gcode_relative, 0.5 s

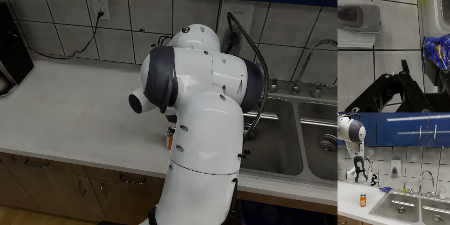R 763 55 374, 83 -47 -30, -32 3 -95, 30. Camera -115 8 1115, 67 11 -74, 16 -99 0

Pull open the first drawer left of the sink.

G91 G1 X-49.3 Y52.8 Z-7.4 A-1.1 B1.4 C-2.4 S30.0
